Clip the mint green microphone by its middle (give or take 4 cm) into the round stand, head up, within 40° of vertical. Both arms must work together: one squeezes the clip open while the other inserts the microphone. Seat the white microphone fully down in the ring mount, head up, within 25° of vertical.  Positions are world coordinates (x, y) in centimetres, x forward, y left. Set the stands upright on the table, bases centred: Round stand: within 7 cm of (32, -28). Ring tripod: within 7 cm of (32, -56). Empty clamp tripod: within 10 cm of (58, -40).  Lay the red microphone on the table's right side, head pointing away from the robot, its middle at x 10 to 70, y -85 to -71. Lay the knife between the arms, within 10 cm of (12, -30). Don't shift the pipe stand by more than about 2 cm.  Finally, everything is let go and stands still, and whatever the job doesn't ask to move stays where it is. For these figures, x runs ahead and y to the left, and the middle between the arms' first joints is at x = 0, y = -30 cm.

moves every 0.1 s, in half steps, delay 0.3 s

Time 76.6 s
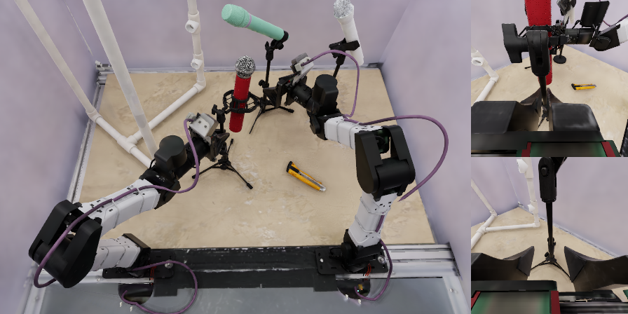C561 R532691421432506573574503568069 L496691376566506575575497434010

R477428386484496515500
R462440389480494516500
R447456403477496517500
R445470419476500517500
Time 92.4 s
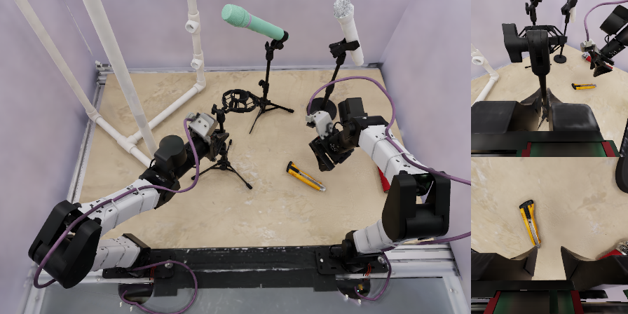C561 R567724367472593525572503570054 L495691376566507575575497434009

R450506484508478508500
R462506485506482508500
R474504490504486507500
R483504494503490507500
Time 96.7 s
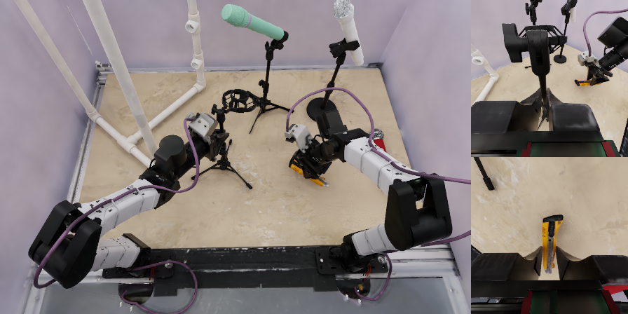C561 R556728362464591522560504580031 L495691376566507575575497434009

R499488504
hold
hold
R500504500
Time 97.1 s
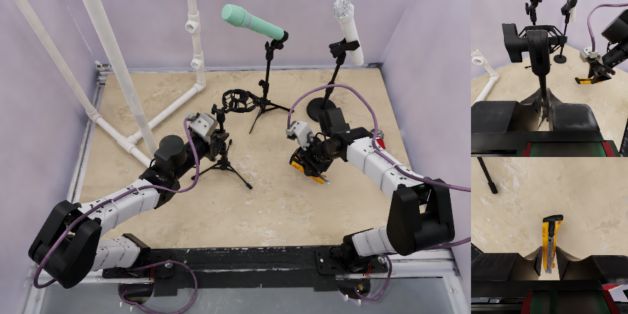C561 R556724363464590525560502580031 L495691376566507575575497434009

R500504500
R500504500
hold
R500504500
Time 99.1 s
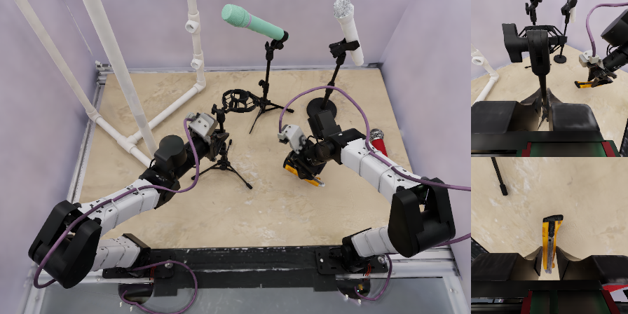C561 R549725358464591522556502583031 L495691376566507575575497434009

R408498427503526503490
R412500430503526503490
R413502434503528503490
R420512446503528503490
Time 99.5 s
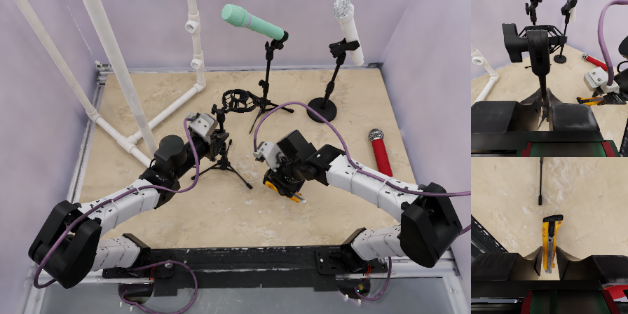C561 R530724342464591522553501585031 L495691376566507575575497434009

R422516457503528503490
R439526482506526508490
R454538502508524510490
R472542516508520510490
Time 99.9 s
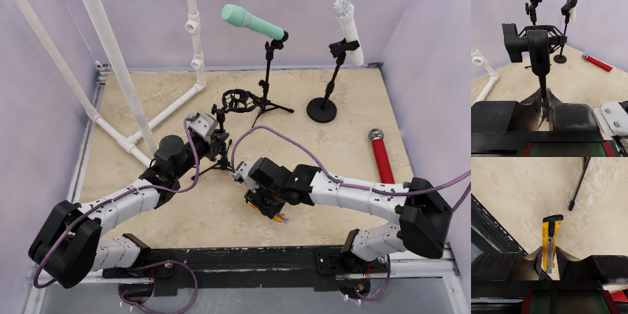C561 R519727329467592521555501583031 L495691376566507575575497434009

R488552516506516508490
R495548511505512503490
R496538509505510505490
R495520511505508505490
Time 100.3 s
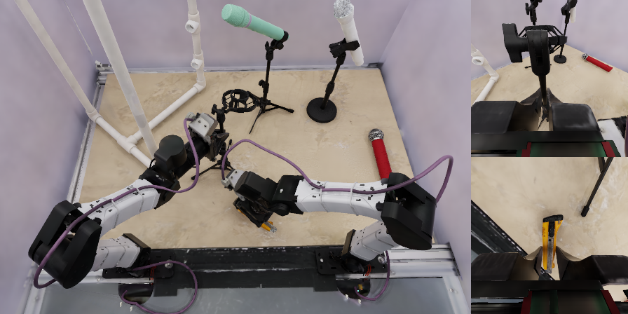C561 R513732327466591524560501580031 L495691376566507575575497434009

R496510509505508505490
R498504508505506503490
R503506507504506501490
R505506505504506501490
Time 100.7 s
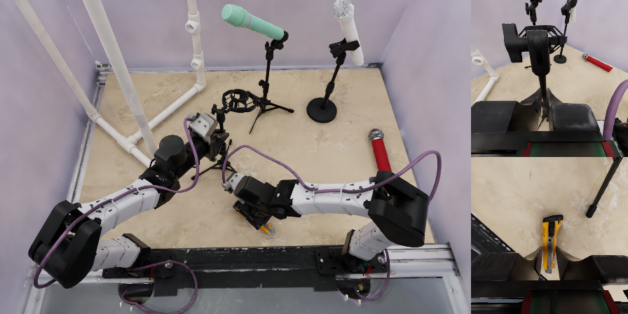C561 R513738328466591525561501579031 L495691376566507575575497434009

R507506506504506499490
R505506505502506499490
R503502503
hold
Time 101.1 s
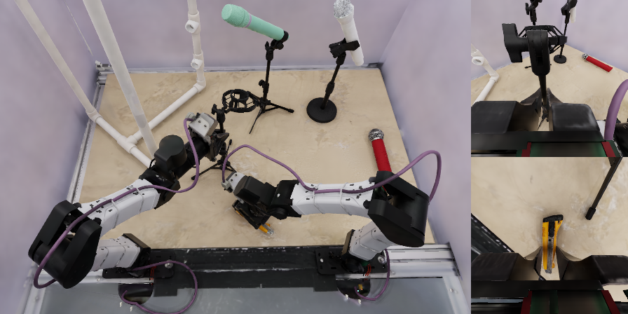C561 R512738328465590526562501579031 L495691376566507575575497434009

hold
hold
hold
hold
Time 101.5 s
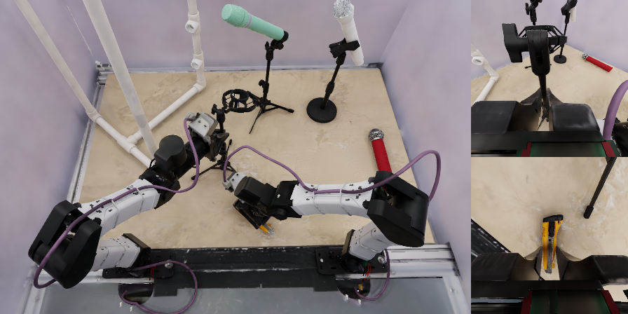C561 R513738329466590528564500577031 L495691376566507575575497434009

R500502500500500500525
R500502500500500500525
R500500500500500500524
hold
hold
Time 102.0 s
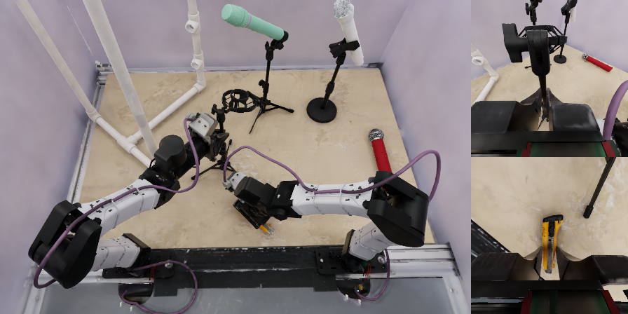C561 R513738329466590528564500577052 L495691376566507575575497434009

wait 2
R502478499
R502456499
R504418501
R499380506
R522368536514508511500
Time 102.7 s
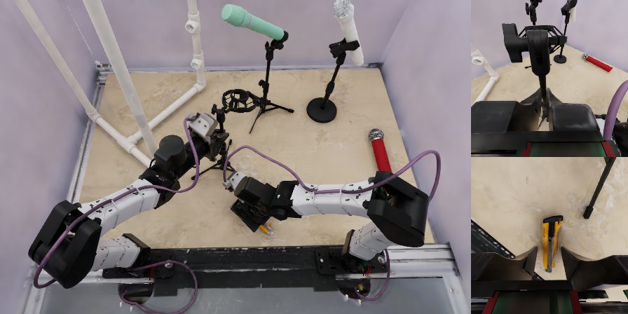C561 R513738329467590528564500577055 L495691376566507575575497434009

R556382560522516513500
R599420585528526511500
R621448606533532508500
R628470612536532504496
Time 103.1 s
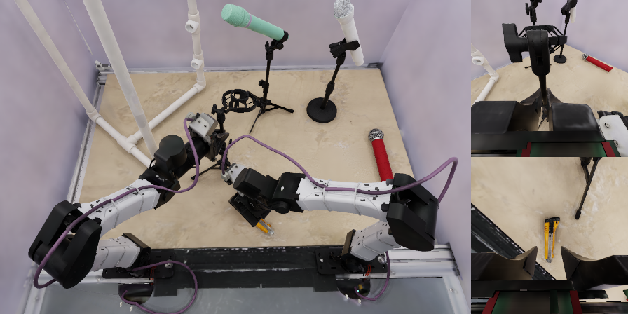C561 R513723331463587532565501576055 L495691376566507575575497434009

R619470616539530507500
R602458625544528512495
R595450631550526516500
R588444635552526516500
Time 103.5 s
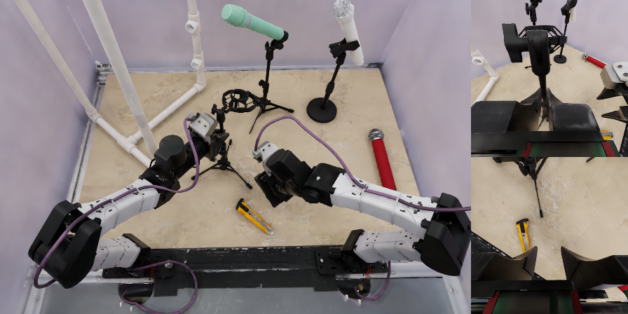C561 R532718347468581550579494560052 L495691376566507575575497434009

R581442638551524518500
R572436640553524519500
R565432643553522519500
R561434646554522517500
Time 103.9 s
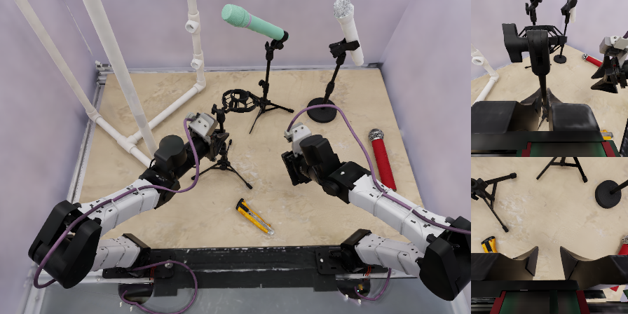C561 R547715363476570568589489544050 L495691376566507575575497434009

R558436647552524516500
R558432647554524517500
R556422649556526517500
R551408650558526518500
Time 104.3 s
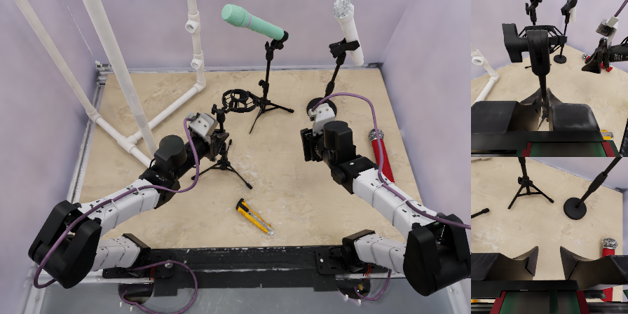C561 R562711385487552584597488522050 L495691376566507575575497434009

R547394651559526518500
R543386641558524516500
R546388628556526515500
R545400607548524513500
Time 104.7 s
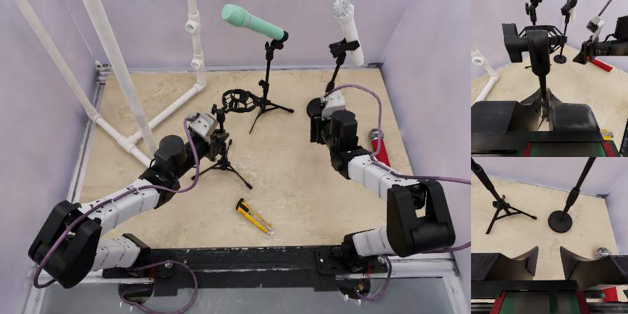C561 R569711403496539592599491508050 L495691376566507575575497434009

R542410592542522512500
R538420575537518511500
R535426562533516508500
R527434543527512506500
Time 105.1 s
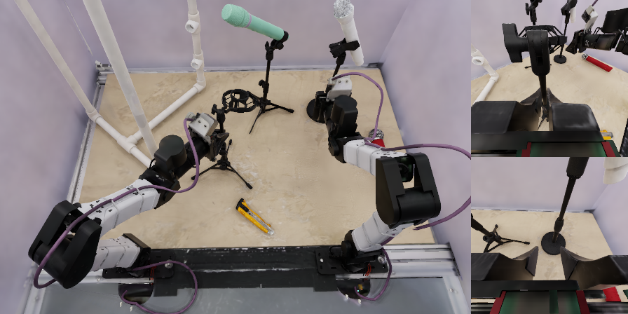C561 R573705417504525597600495498050 L495691376566507575575497434009

R521440532521508505500
R517444523519506505500
R516448520518504502500
R516452520516504502500
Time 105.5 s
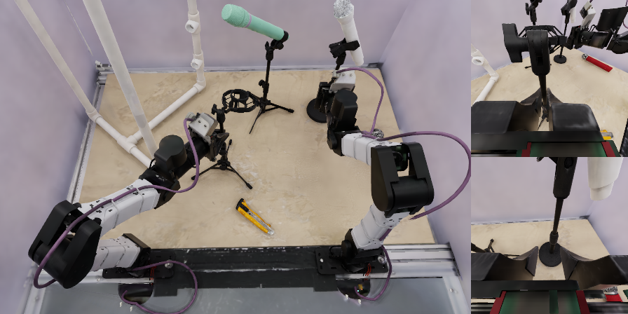C561 R576702424509518598600498491050 L495691376566507575575497434009

R516454518514502501500
R513460515512502501500
R508472510508500500500
R499488504
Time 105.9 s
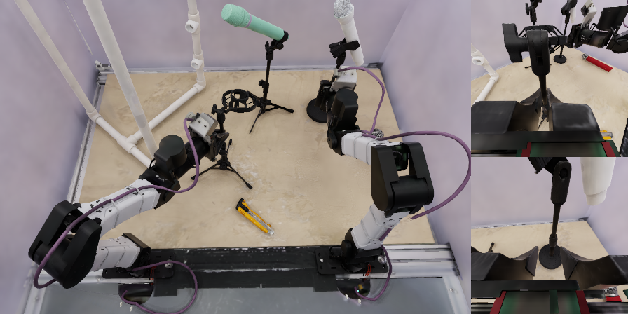C561 R577699425511514598599499489050 L495691376566507575575497434009

R496498501
hold
hold
R505500524
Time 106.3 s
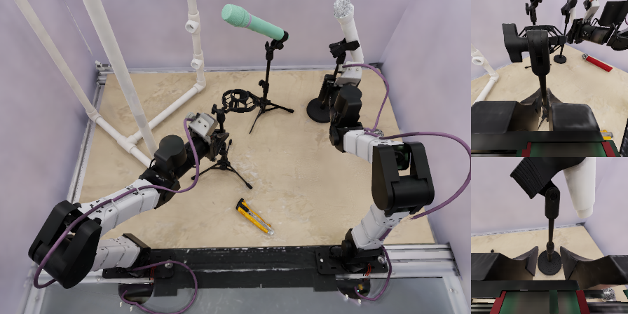C561 R578695426512510599599500488050 L495691376566507575575497434009

R513500548500500500500
R515504567
R515516569
R505520542494500499500
R498520518492498500500
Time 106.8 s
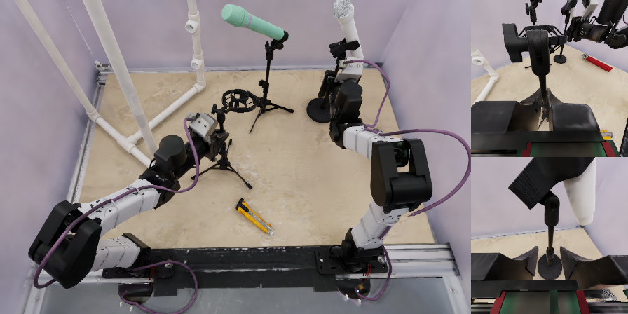C561 R580693433512507599599501488050 L495691376566507575575497434009

R498520500492498500500
R497518495492498498500
R497516495492498498460
R499516496492500498460
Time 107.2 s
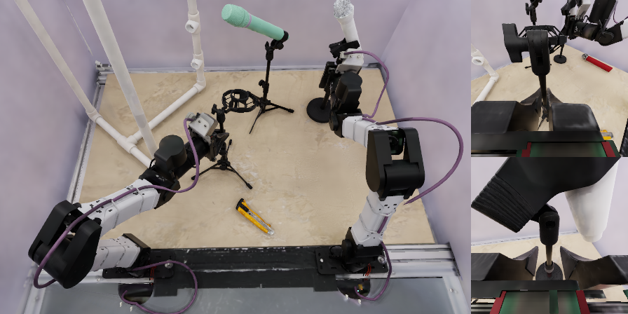C561 R581694438513507599599501487050 L495691376566507575575497434009

R499514496494500499462
R499510498496500499489
R499508498496500499491
R499508498496500501491
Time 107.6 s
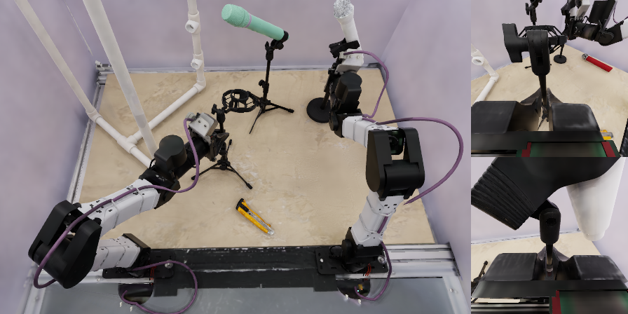C561 R581695438512508599599501488011 L495691376566507575575497434009

R499508498496500501491
R499508498
R499508498
R499508498 L500478500
R499508498 L500456500
R499492498 L527432500500502500492
R499478498 L554416498500504500492
R501450496 L598446494498508501492
